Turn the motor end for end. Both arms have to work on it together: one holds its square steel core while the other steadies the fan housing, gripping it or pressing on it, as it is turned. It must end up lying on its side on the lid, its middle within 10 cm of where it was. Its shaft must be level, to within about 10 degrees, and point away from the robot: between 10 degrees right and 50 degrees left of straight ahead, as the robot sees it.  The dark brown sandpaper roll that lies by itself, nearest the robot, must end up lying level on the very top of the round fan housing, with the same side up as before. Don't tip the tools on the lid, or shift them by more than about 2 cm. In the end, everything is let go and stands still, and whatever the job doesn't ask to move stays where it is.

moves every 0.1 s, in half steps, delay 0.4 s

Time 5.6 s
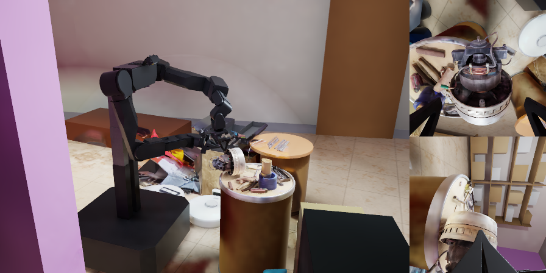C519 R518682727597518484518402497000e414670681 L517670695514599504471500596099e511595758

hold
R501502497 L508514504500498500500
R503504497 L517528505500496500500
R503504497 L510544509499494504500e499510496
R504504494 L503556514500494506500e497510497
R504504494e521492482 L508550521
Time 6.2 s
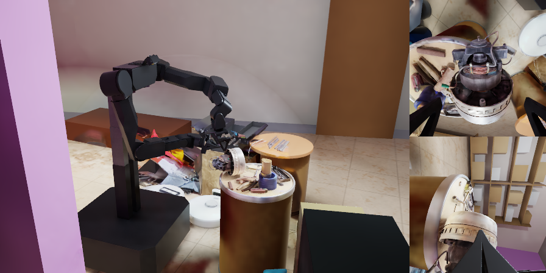C519 R518682727597518484517402497000e414669681 L518670695515599504471500596099e511595758

R506504493e524492478 L507542512
R509500495 L502544510
R505504496 L497546510e496506489
R502508499 L498542507e497502486
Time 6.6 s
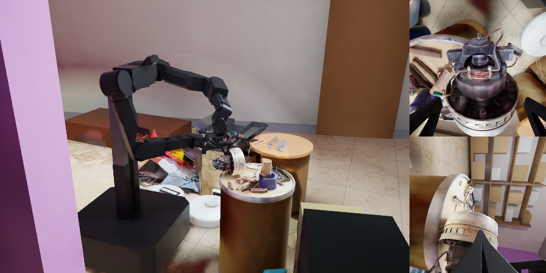C519 R518682726597519483518402496000e415669680 L520676696515599504471501596099e511596757

R504506499 L504534511
R504504499e517492488 L513526506
R506500498e520492484 L507528508
R506498498 L501528508
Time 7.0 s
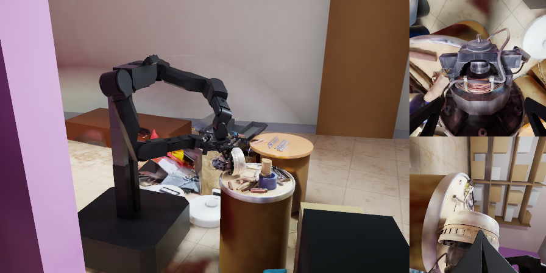C519 R519683725597518483517402497000e418668677 L520684697513599504470501595099e510598756

R503502497 L498528505
R500506500 L499528503e495504487
R500504500 L501526502e495504485
Re513494489 L502518506
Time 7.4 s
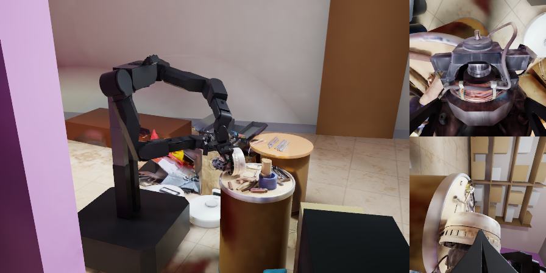C519 R520683725597518484517402497000e421667676 L522687697515599504470501595099e510598754

R502502499e517492488 L504510501
R506500498 L506510500
R503504497 L504508501
R497504499 L503508503
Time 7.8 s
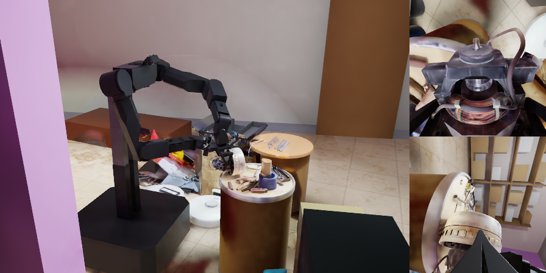C519 R520684725597518483518402497000e421667675 L521691697514599504471500596099e509599752

L502508506
L502506506
L502506506
L502506506501496502460
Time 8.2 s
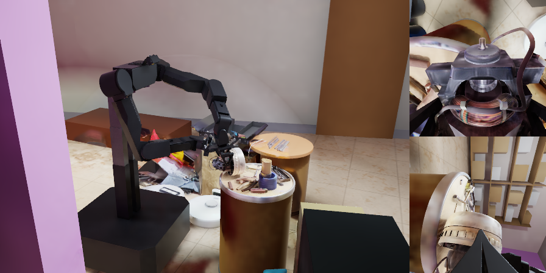C519 R521684724597518483517402498000e423666674 L522691696514599504470500595099e508599751

L501506504500498500460
L499506503500498500460
L499506503498498501460
L499504503500498500460
L499506503500498500460
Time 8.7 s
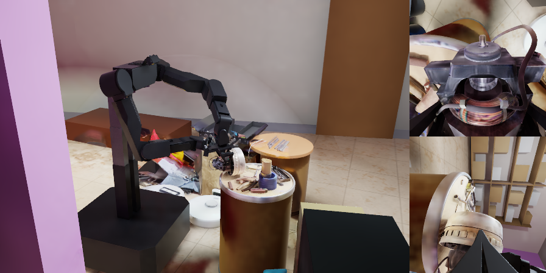C519 R521685724597518484518402497000e423666673 L522691696514599505470500595084e508599751

L501504502
L499506503
L498506501
L498504501
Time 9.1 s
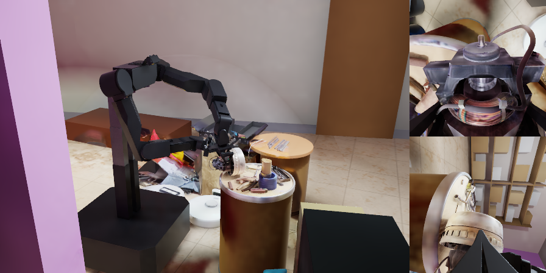C519 R521685724597518484518402497000e423666673 L522691696514599505470500595084e508599751

L498504501
L499506503
L499504503
L499506503
R502502499 L501500497499492503490
R505502496 L502496493498486505490
R517508483 L509494488496478508490
R531510467 L513490483495470508490
R542518446 L515488482495470508490
R547524432 L517486481493472509490
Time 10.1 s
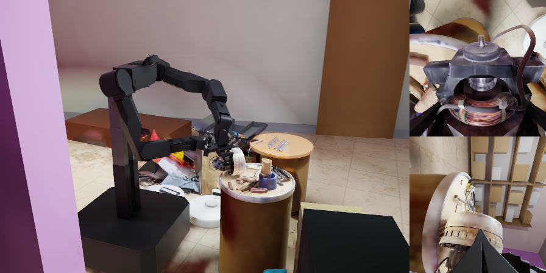C519 R521685724597518484518402497000e423666673 L522691696514599505467500594084e508600751

R524520442e517486466 L518486479492468507490
R500512460497502503500e505492466 L519484476492462507490
R488506468494496502500 L512486474496460506490
R485504465 L509488471497460503490
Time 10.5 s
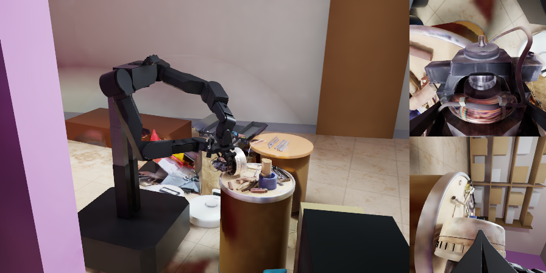C519 R526686720597517486517401496000e425665671 L523691694507600505451499587083e508602750

R486506461499498503500 L504490469495462504490
R486506461499498503500 L501488468495464504490
R487506458499498503500 L499488468493464505490
R487506458499498504500 L496488465493466505490
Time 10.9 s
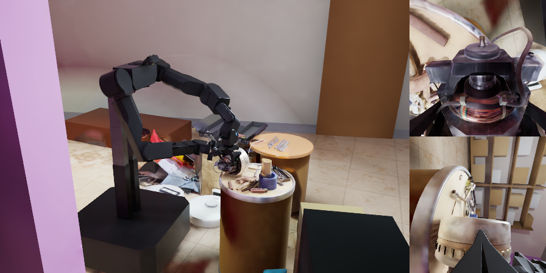C519 R526687716598518488517402497000e426663665 L527691691505600505429500570083e507604749

R490506455498496507500 L495488463493466505490
R490506455498496507500 L494488462493466505490
R492504454498496505500 L494486462491466505490
R496504455498496507500 L493486464491466505490
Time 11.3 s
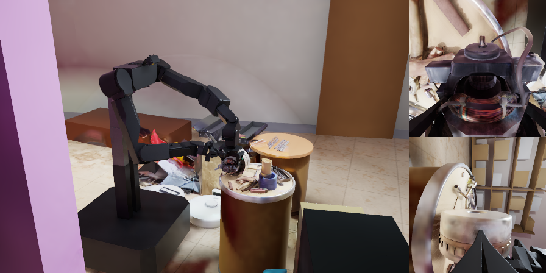C519 R522687712598519493519402497000e423663659 L530691689505600507411501546083e505607748

R498504454496496508500 L493486464491466505490
R502502452496496508500 L495486463491466505490
R504500452498494507500 L495486463491466503490
R504500452496494508500 L495486463491466503490
